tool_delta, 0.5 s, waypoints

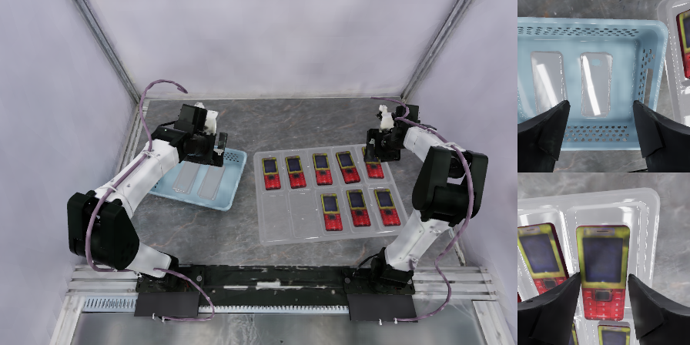R 392 806 517, -7 89 45, 100 9 -1, 55. L -180 710 458, 14 84 52, 97 -2 -24, 79. Camera 857, -2 87 50, 100 3 0

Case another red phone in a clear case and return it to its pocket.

R497509517495500498484 L491491504503494499501
